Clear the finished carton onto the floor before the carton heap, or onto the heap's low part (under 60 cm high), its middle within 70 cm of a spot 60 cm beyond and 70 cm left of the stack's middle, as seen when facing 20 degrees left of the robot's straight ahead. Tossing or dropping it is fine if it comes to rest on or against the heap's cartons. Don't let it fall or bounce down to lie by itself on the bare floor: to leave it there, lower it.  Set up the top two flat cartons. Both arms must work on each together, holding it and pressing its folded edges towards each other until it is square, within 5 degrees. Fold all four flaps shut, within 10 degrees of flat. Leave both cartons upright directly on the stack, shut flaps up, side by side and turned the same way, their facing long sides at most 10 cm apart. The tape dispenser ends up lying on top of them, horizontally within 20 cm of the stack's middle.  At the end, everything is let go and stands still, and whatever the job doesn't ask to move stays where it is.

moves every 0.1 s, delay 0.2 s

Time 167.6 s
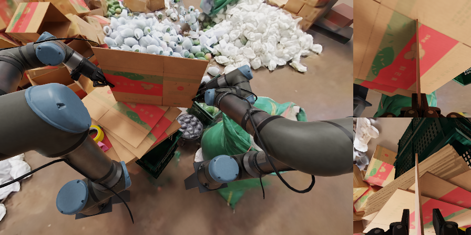C561 R539677382435576503496500400027 L428666387564576496507500600005

R495506500 L500500500500500500511
R497504499 L500506500500499500511
R498502499 L501512500
L501517501
L501517501
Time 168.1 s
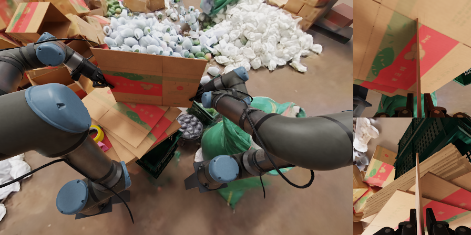C561 R536680383436577503496500400015 L428666386564576496507500600016

L502515501500499500500
L502514500
R499500500 L502514500
L501514500499499500500
L501512501
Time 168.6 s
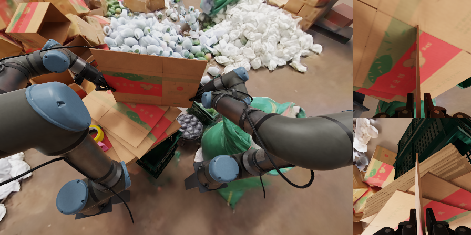C561 R536680382436577503496500400015 L428673386564577497506500600016

L501511501
L501510501
L501510500500499500500
L501507500
R499500500 L501504500
